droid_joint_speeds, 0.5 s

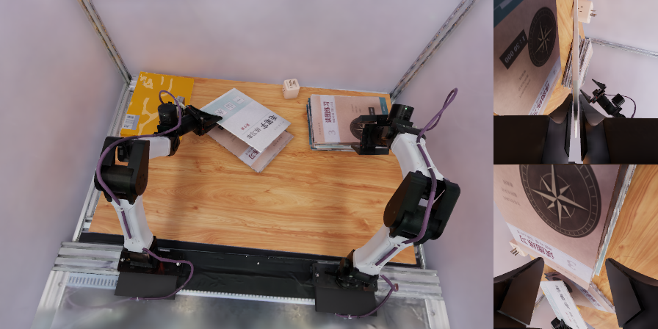R joints -13 109 82 -30 -9 75, 471 -355 113, 55 2 -84, -83 -7 -55, 80. L joints -3 119 62 35 39 -80, 492 146 114, 68 -67 -29, 26 -15 95, 4. Camera -42 17 921, 41 1 -91, 7 -100 2

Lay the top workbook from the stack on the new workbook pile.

[0.00, 0.00, 0.00, 0.00, 0.00, 0.01, 0.04, 0.00, 0.01, 0.00, 0.01, 0.01, 0.00, 1.00]
